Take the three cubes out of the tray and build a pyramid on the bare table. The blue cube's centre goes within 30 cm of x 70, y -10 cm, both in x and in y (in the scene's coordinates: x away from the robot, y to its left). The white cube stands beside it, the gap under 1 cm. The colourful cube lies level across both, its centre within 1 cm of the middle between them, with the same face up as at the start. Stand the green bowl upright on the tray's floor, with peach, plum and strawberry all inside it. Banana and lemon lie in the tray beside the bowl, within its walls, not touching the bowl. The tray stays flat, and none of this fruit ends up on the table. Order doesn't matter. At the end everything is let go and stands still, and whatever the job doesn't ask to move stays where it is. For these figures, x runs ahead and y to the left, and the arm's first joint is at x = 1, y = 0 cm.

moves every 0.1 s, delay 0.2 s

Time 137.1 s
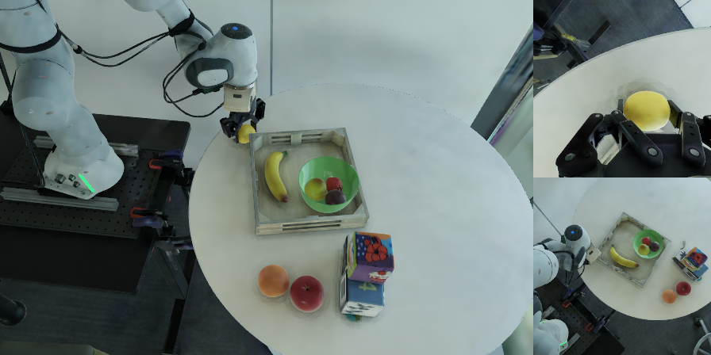C554 R483715447500600500577500563063e408563427

R502449500
R499445499
R496448499
R492463499
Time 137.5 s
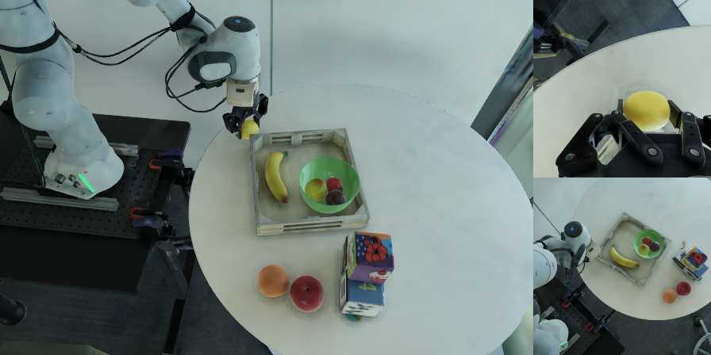C554 R486709447501600500577500563063e405562426

R490478499
R490488499
R490494499
R490495499
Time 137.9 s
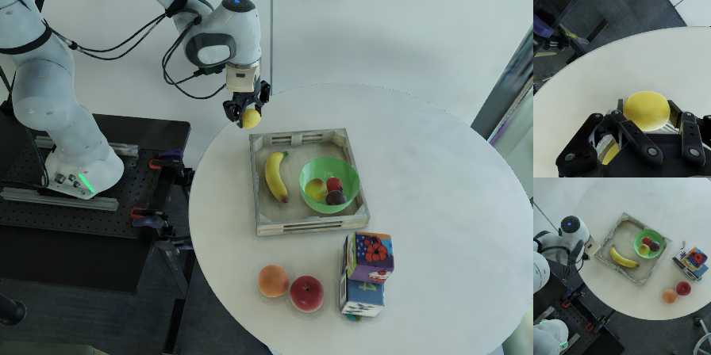C554 R487699447502600500578499563063e397559424

R490495500
R492494500
R494494501
R495496501
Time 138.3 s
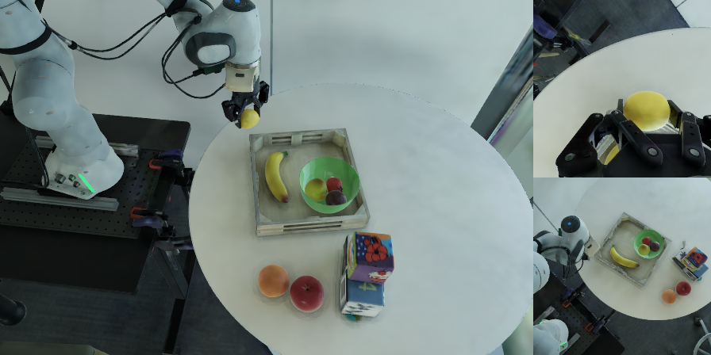C554 R486699447500600499578500563063e397559424

R497498501
hold
hold
hold
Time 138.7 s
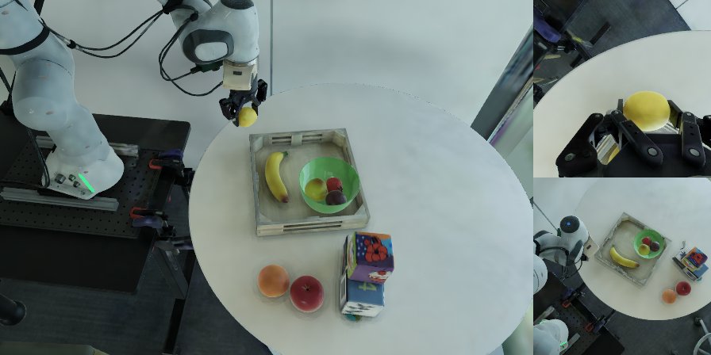C554 R484698447500600500578500562063e395559424

hold
hold
hold
hold
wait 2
